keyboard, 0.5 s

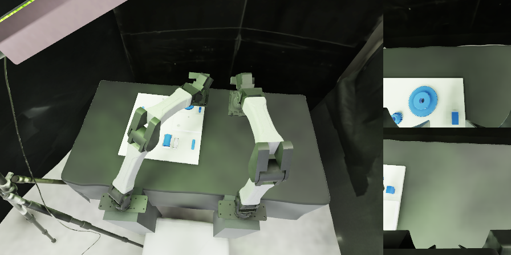R 203 781 537, 3 86 50, 100 0 -6, 32. L 36 849 654, 8 75 66, 99 0 -13, 51. Camera 932, 1 86 52, 100 -1 0

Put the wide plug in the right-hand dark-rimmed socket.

R> x1 L> d3 f15 w4 i1 x1
